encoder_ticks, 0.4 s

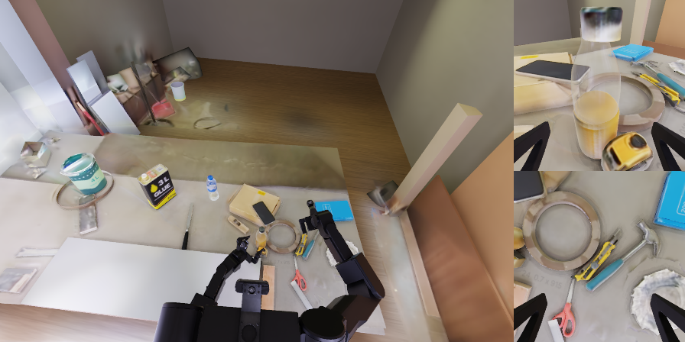R joints -47 40 39 -92 -53 -11 89, 521 -260 237, 33 11 -94, 35 -94 1, 99. L joints 8 -5 -18 83 7 -23 -7, 471 14 97, 76 -63 -14, -64 -77 0, 99. Camera -127 -17 1281, 69 4 -72, 7 -100 2
1513,2500,2490,1004,1447,1923,3057,99,2137,1989,1847,2991,2124,1783,1969,99

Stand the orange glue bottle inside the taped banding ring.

1513,2500,2490,1004,1447,1923,3057,99,2217,2037,1831,2887,2103,1798,1984,96
